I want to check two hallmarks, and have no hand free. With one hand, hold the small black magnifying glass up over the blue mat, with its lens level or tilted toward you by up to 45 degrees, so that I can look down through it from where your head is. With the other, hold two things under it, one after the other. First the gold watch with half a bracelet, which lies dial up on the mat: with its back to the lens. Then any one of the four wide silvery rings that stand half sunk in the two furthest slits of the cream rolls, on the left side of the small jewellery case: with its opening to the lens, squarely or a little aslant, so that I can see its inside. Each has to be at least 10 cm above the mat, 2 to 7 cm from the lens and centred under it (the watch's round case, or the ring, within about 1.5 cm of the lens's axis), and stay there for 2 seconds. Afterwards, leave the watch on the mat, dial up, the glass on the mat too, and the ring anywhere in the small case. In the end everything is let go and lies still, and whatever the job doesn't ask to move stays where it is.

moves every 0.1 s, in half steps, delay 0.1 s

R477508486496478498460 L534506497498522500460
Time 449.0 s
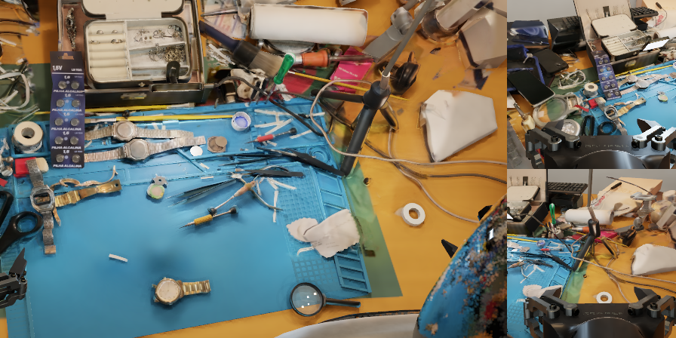C561 R618702341467555576592503538103e637658194 L457703326512556582599504483104e488672183

R454518472494454494460 L569514493494542498460
R449530464495442492460 L583526491492554497461e386462501
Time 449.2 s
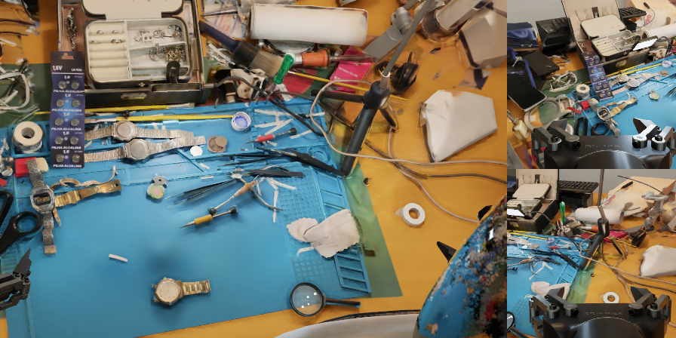C561 R612703338456557569585502553075e644656196 L465704326524557579595503469075e480670183

R445540461494438494460 L587532489494558498480e380466515
R443550459496436498471e606470583 L589542485496558496492
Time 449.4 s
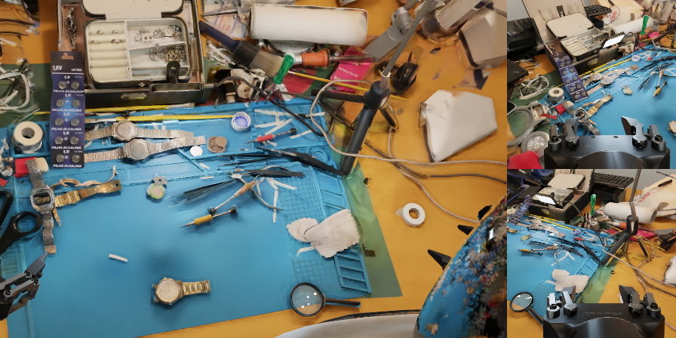C561 R606707334442559557571501571052e654652203 L474707325541558570586502449057e469667185

R441556461498434500483e597480596 L589544489499556492500
R443566459498436502495 L587550491501556492500
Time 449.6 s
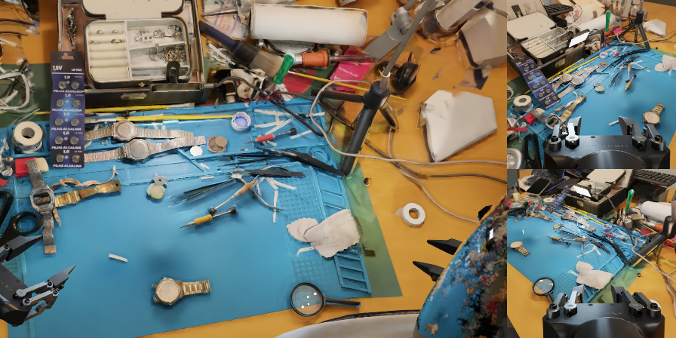C561 R599712330430559541551501586036e664650212 L485711324557557560573499432056e459666189

R443570461502436506500 L585552491503556490500
R451566466503444508500 L581556490505552488500
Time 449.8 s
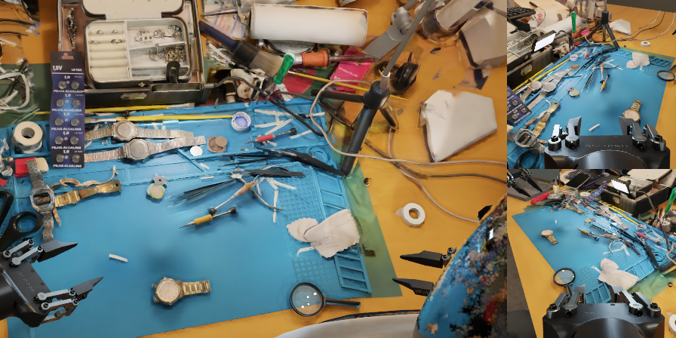C561 R592718325421557523529501596035e671651223 L494715322570554547557498418056e451668197

R460562473504452506500 L577558492507550489500
R473544482502468504500 L567554493505544488500
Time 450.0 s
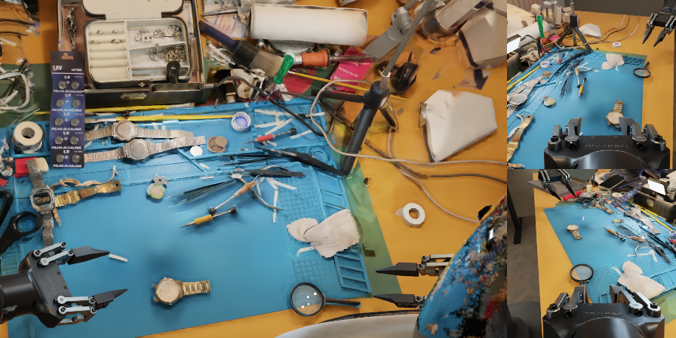C561 R587724322416554510511500599035e674653233 L503721321580549535540499408056e446671205

R485530491502478504500 L554546496505536490500e461522581
R492516495500490502500 L536534499504524494500e467506558
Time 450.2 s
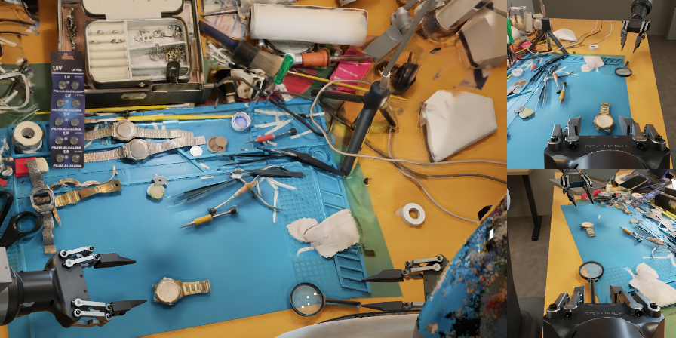C561 R585727321415553503503499600035e675656238 L510725321586545524527500404056e442673212

R500508502 L522524500502516496500
L510512501500506496500
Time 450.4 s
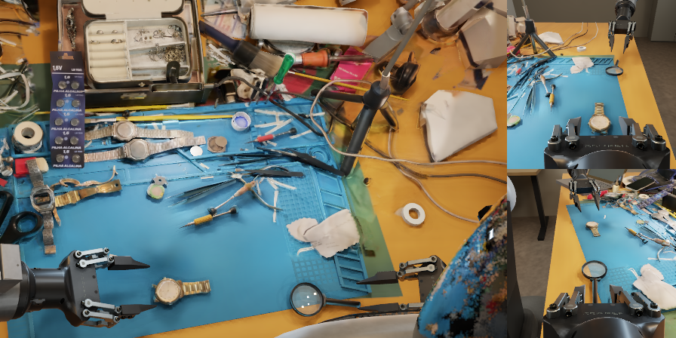C561 R585728321415553502502500600035e675657239 L512727320588544519521501402056e440674217

L502504502
Le494496504
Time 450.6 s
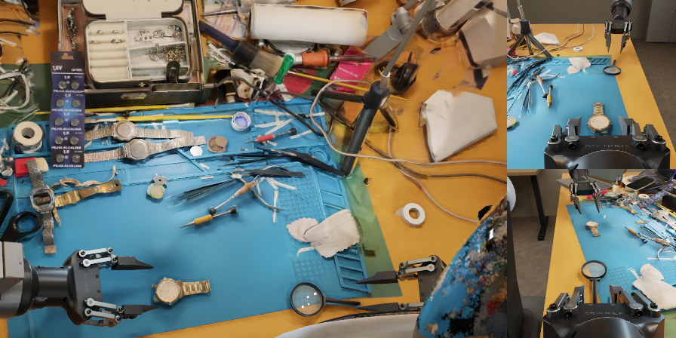C561 R585728321415553502502500600035e675657239 L512728321588543519521500402056e440674218

Le494494504
hold
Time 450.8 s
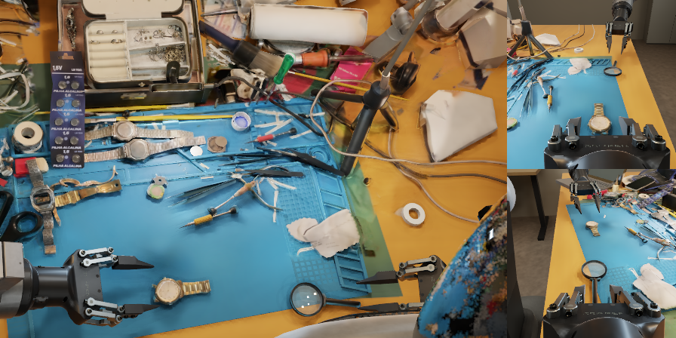C561 R585728321415553502502500600035e675657239 L513728321588543519521500402056e440674218

hold
hold
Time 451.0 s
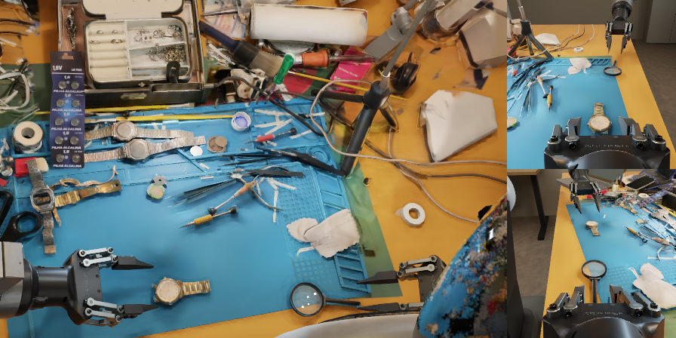C561 R585728321415553502502500600035e675657240 L512728321588543519521500402056e439674218

R492510499500500500491 L508512501
R482522499500500500491 L518524503
R476528496500502502493 L522530506
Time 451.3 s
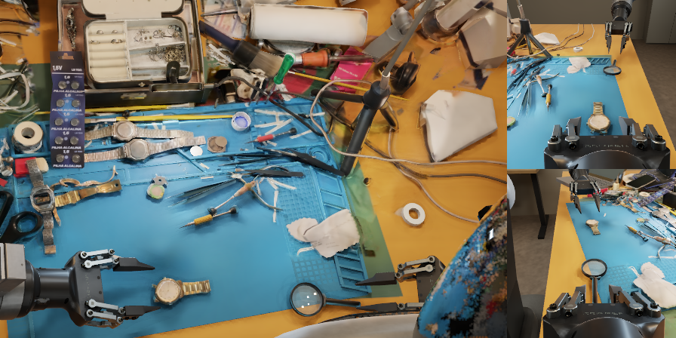C561 R584730321415553502502500600028e674658240 L514730321588543519521500402056e440675219

R476528498 L521528508e497506518
R480524498 L515524507e493502517
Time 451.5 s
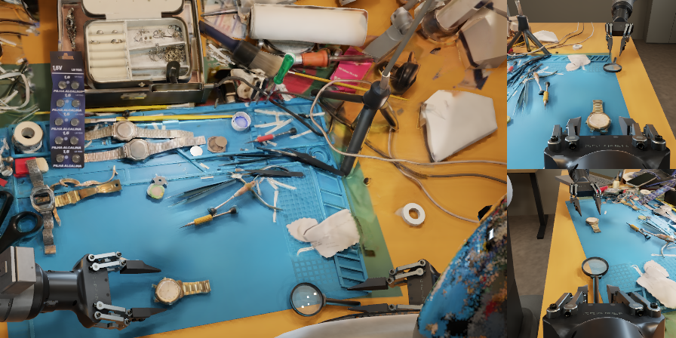C561 R581733320415553502503500600026e673660240 L517733321588543519521500402056e441676220

R484518501 L510520503
R490510501 L506514504
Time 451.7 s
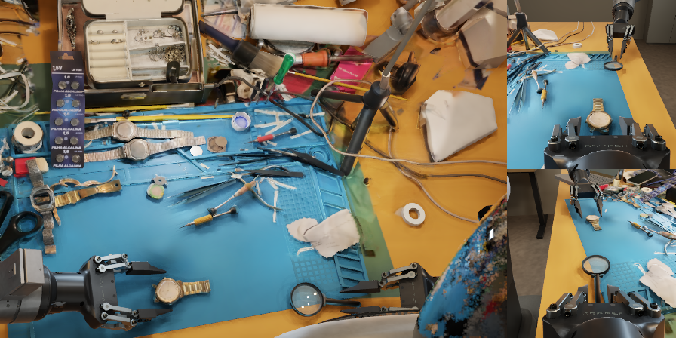C561 R580736320415553502503500600026e672662240 L518735321588543519521500402056e440676221

R494506502 L506508502
L502502504
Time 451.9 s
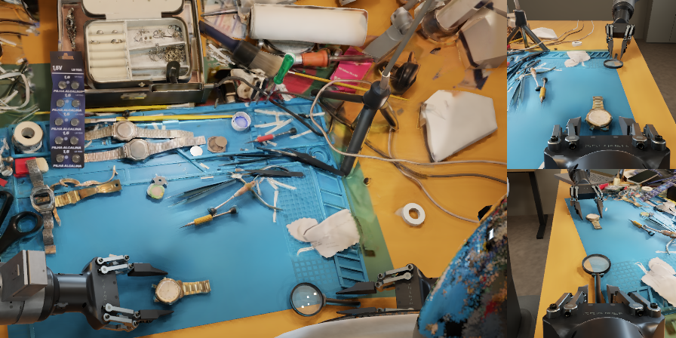C561 R579736320415553502503500600026e672663240 L518736321588543519521500402056e441677221

hold
R498498500500500500474 L498502502500502502460
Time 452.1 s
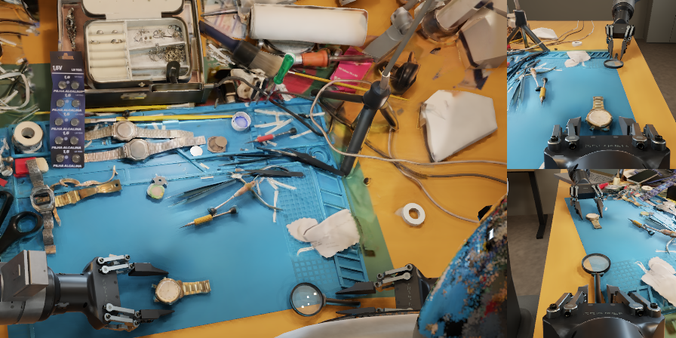C561 R579736320415553502503500600026e671663240 L518736322588543519521500402056e441677221

R498498500500500500474 L500502502500502502460
R498498500502500500484 L498502500500500500460
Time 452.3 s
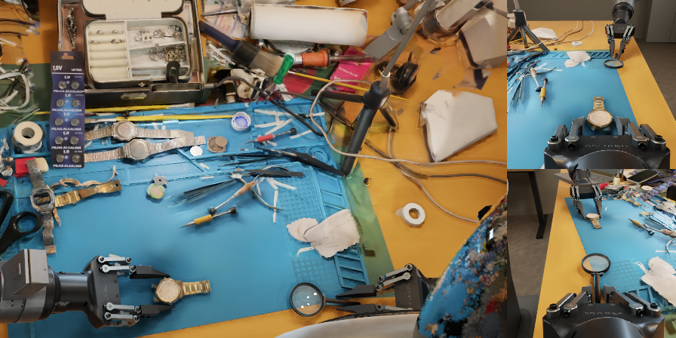C561 R579736320415553502503500600015e671663240 L519736322588543518520500402041e441677222

R498498500502500500485 L498502500500500500460
R498498500500500500486 L498502500500500500460
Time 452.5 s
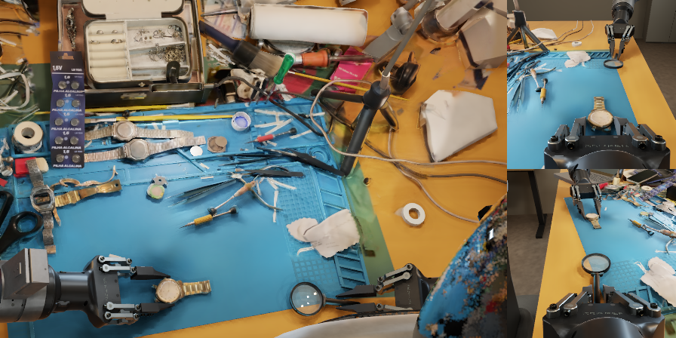C561 R579736320415553503503500600015e671663240 L519736322589543519520500402041e441677222

R500500500500500500486 L498502500500500502460
R500492500 L498494500
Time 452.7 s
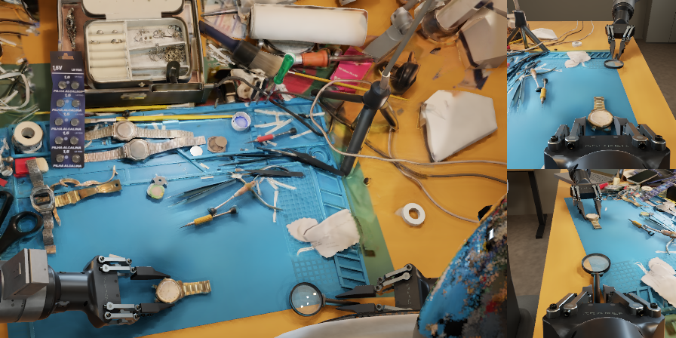C561 R579736320415553503503500600015e671663240 L519736322589543519520500402041e441677222

R500484500 L498486500
R500474500 L500472500
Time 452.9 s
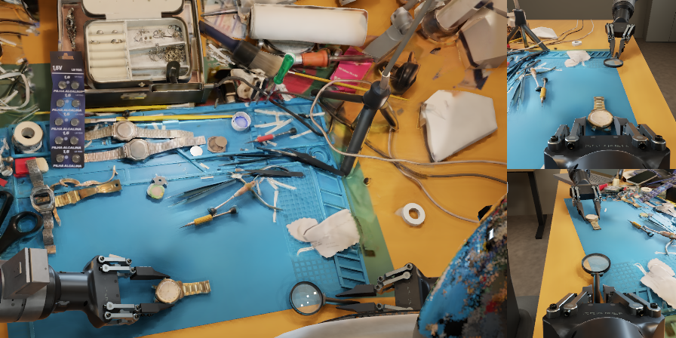C561 R579735321415553503503499600015e672662240 L518736322588544518521499402041e440676221

R502468498 L502460502
R500478498 L504470502
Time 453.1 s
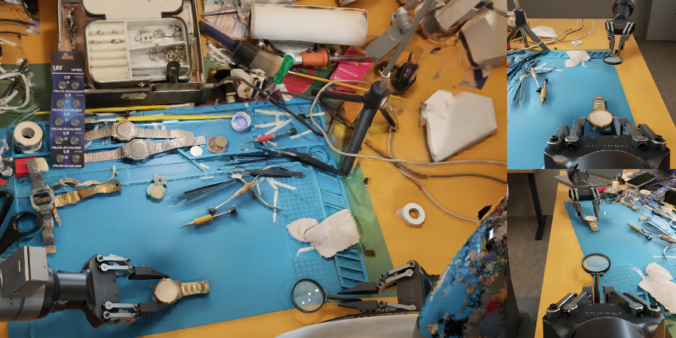C561 R579732321415553503503499600015e672661240 L518733322588544518521499402041e439675221

R500494498 L504484502e490492503
L504492500e492494503
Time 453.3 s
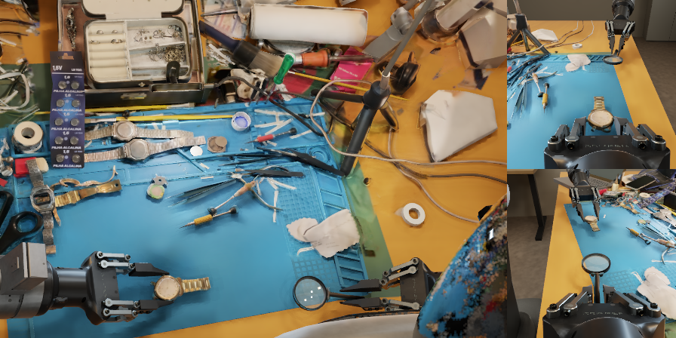C561 R579731321415553503503499600015e673660239 L518732322588544519521500402041e439675221

L506492500
L506492500
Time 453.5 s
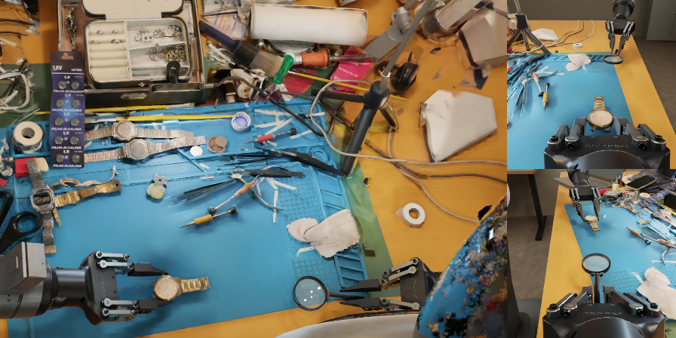C561 R579731321415553503503499600015e673660239 L518732322588544518521500402041e438674221

L506492502
L504494502
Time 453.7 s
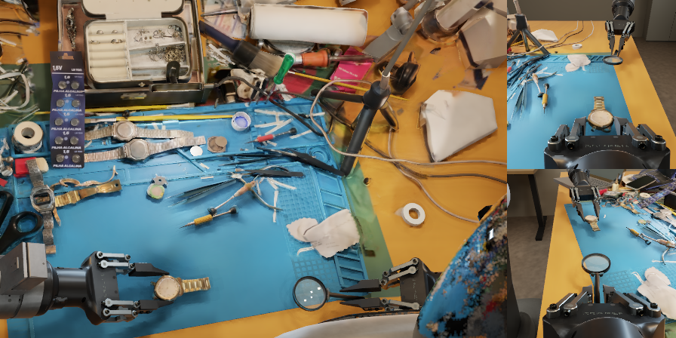C561 R579731321415553503503499600015e673660239 L518731322588544518520500402041e438674221

L504496500
L502498500
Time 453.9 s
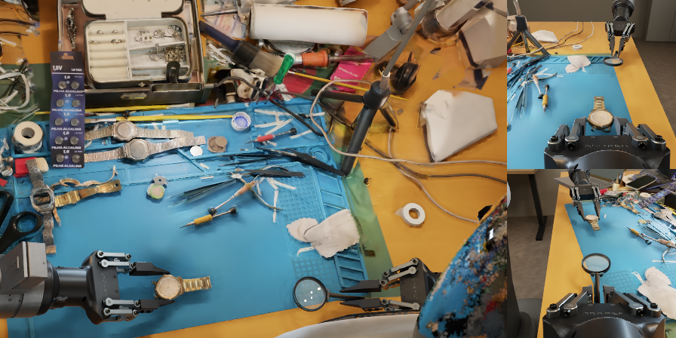C561 R579731321415553503503499600015e673660239 L518731322588544518520500402041e438674221

hold
hold
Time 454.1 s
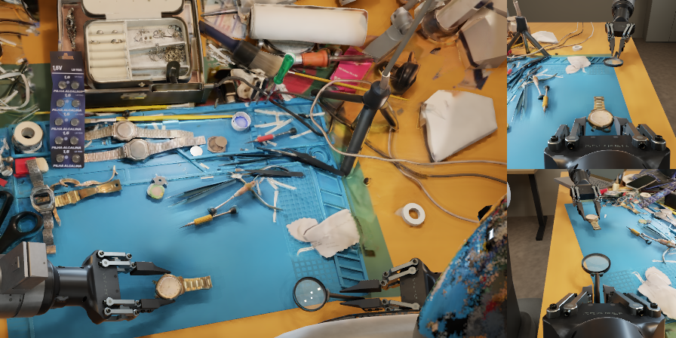C561 R579731321415553503503499600015e673660239 L518731322588543518520500402041e438674221

hold
R496466504 L502478504516506505490
R489434509502498500490 L503456508531510511490
R479406514508494501490 L503438514543512513490
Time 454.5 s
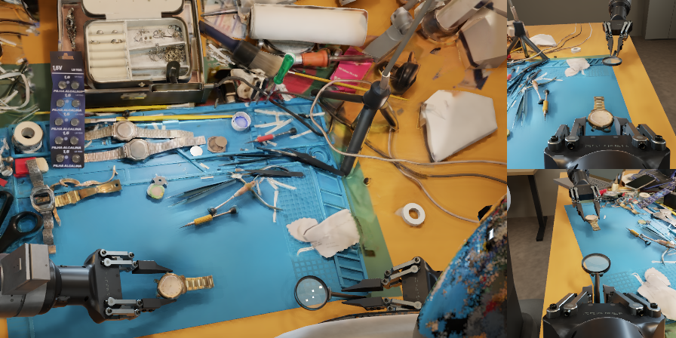C561 R579725322415553503503500600015e674658240 L519727323587544520517511402041e437673220

R477400512506494500490 L507434513547512516490
R473394514506494500490 L507432513551510516490
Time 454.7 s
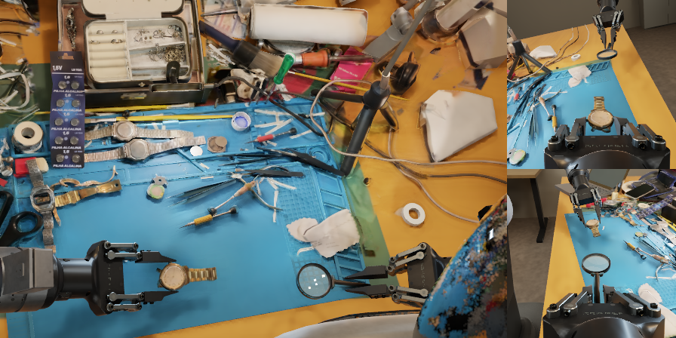C561 R577715323415553502501498600015e676656241 L519721324586546524512529405041e436671218

R473394516508494501490 L507430513555510516490
R469392518510494501490 L507434513555506516490
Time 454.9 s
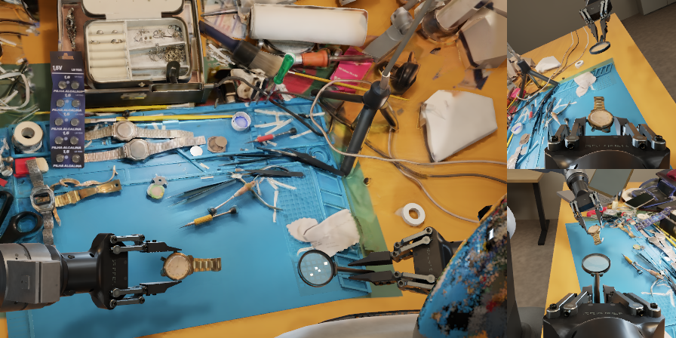C561 R574705324415553501500497600015e678654244 L520714326584545530506548412041e437669214

R468392520510494501490 L507434513555504514490
R464392519510492501490 L507434511555502512490
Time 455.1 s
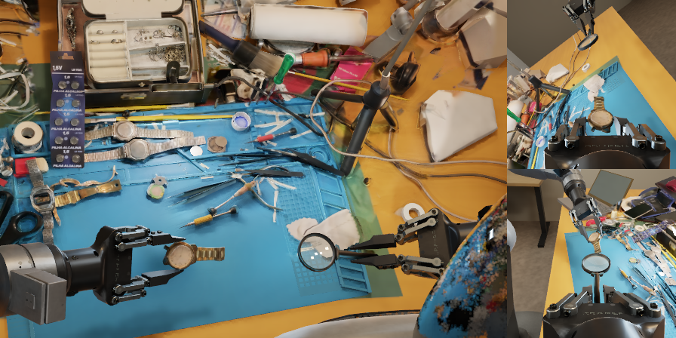C561 R571694326415553501498494600015e679652247 L520707327582543538501565424041e440668210

R462396521510492501490 L505436514555500512490
R458398521510492501490 L507440513555498510490
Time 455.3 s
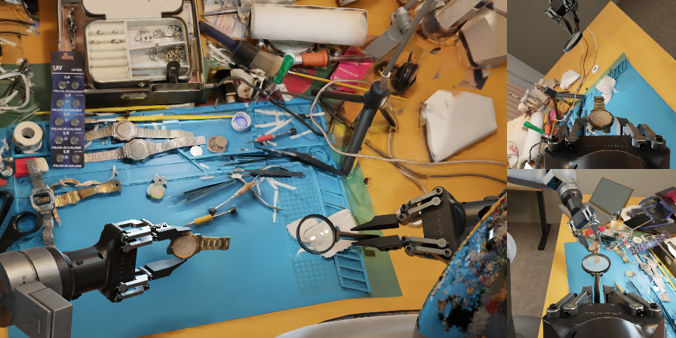C561 R567684329415552501496492600015e680651253 L521701329580538546498579439041e445670204

R456402523510492501490 L505442512554496508490
R456408527510492501490 L503450512548496506490e553506460
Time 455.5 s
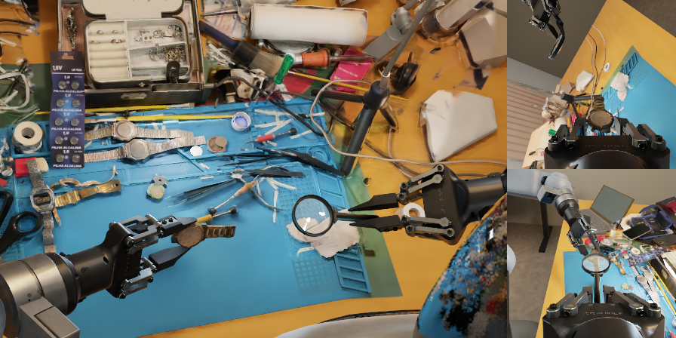C561 R563674331415552499493490599015e681649261 L522695330579531554495590456041e452672199

R454414526512492499490 L501454512544496505490e538500471
R450422528512490499490 L501464508538496505490
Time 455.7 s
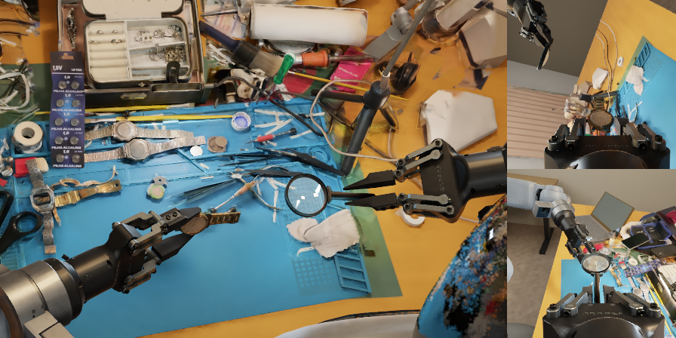C561 R559666333415553499490487599015e681649270 L522690331577523559494596471041e458672196

R446426528512490501490 L501464510538496503490
R437432535512490503490e463516609 L501466508538496503490e499486488
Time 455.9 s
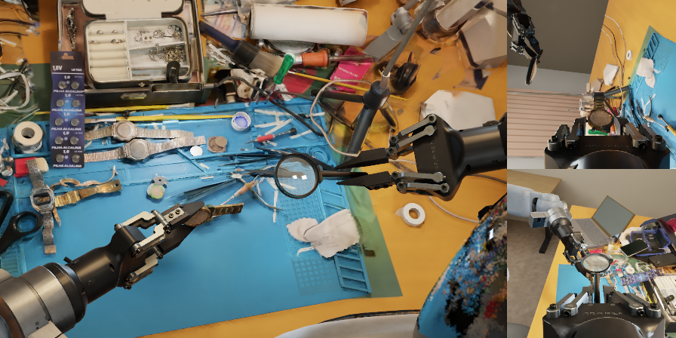C561 R553659336415553497487483598015e678650280 L522686332576515563493599486041e460672194

R429434538514488503490e455508617 L504472506536496503490e505494490
R433450539514490503490 L501472508540496505490
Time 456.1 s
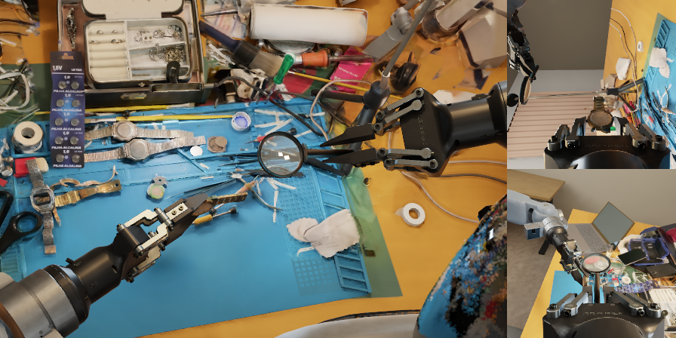C561 R546652339415552496483479596015e674652291 L523682333575507566492600500041e461672193

R437462533512490503490 L501470510542496503490
R454478522508492501490 L499466514546496504490e481504517
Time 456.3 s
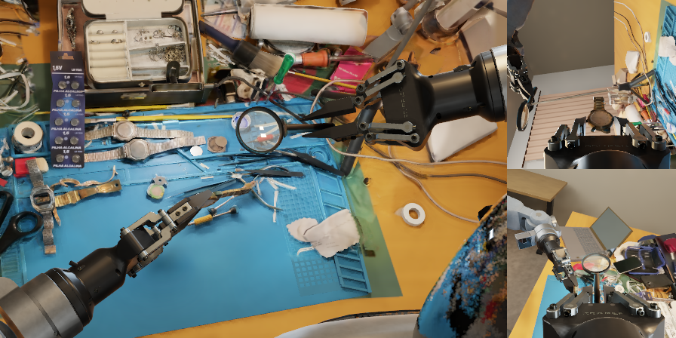C561 R540649343415552496480475595015e669653300 L523678334574497567490598516041e462673193

R467486517506496500490e485480539 L499466514550496506490e452496526
R483494509e505472516 L503470510552498508490
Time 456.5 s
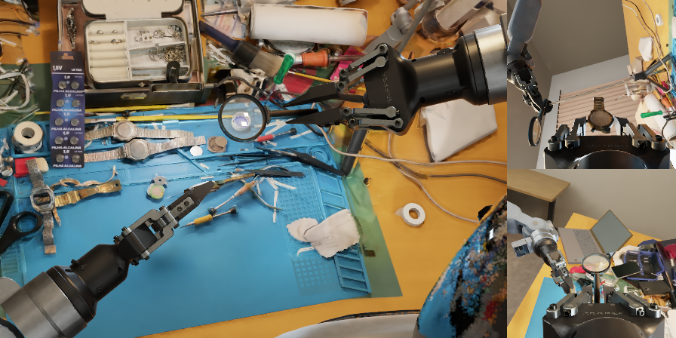C561 R536647344415552495478473594015e667652305 L523674335573486566488593534041e460674195

R496498504 L503470514552496508490
L501470516553494510490e495534544
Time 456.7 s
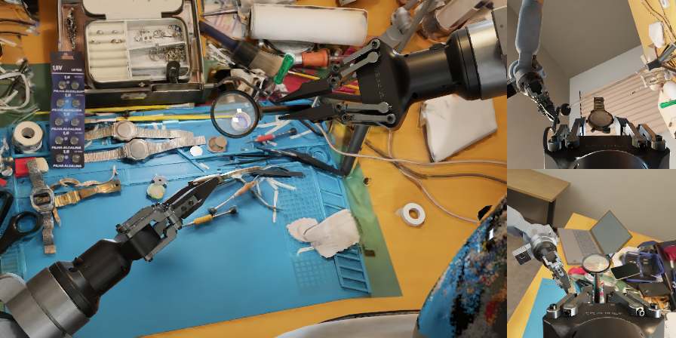C561 R536647345415552495478473594015e667650306 L524670336573475563484584551041e459676199

L501470516553496512490e492534552
Re514476499 L503474516553496516490
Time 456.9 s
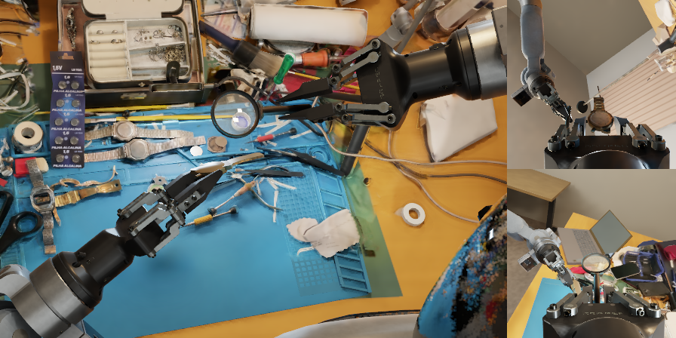C561 R536647345415552495478473594015e668649306 L524666337574466558480572567041e459680204

Re516470497 L501474518553492516490
L501476518551490518490
